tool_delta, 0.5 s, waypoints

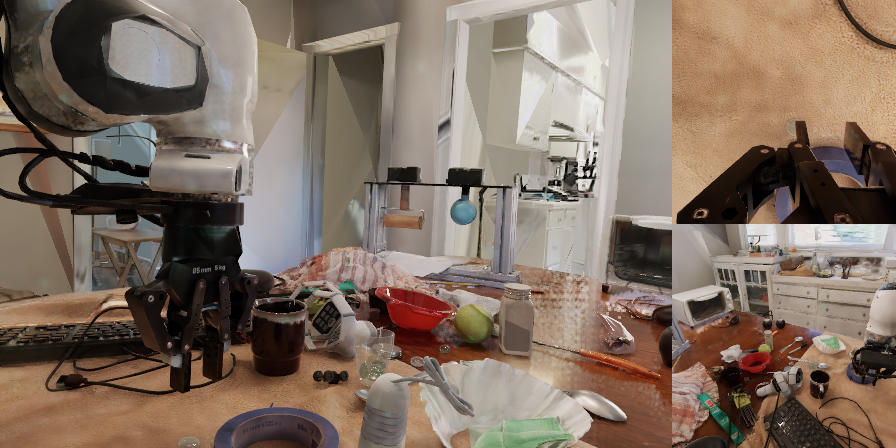R -125 185 421, -2 100 -3, 58 4 81, 29. Camera 249, 0 9 100, 100 -4 0

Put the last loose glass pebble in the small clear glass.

R488479514496500496501
